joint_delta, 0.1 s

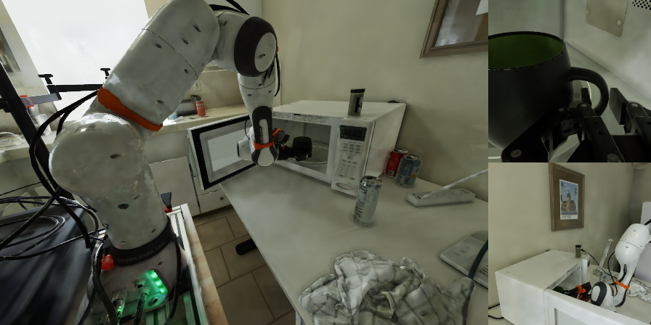R joints 5 46 27 -112 -139 110 -32, 695 242 110, 95 -21 -22, -21 -98 0, 28. Camera 96 -384 469, 35 84 -42, 90 -42 -9

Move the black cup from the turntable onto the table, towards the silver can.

R500500500500500500500472
